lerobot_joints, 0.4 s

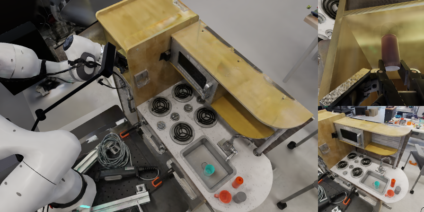R joints -66 -60 121 -128 34 171 52, 473 403 253, 66 -11 -74, 15 99 -1, 27. Camera 181 -303 1152, 27 42 -86, 84 -54 0
{"j1.pos": -65.8, "j2.pos": -60.1, "j3.pos": 121.2, "j4.pos": -127.8, "j5.pos": 33.7, "j6.pos": 171.2, "j7.pos": 51.7, "grip.pos": 30}

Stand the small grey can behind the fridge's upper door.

{"j1.pos": -67.6, "j2.pos": -60.7, "j3.pos": 123.3, "j4.pos": -126.7, "j5.pos": 34.2, "j6.pos": 173.9, "j7.pos": 51.1, "grip.pos": 0}
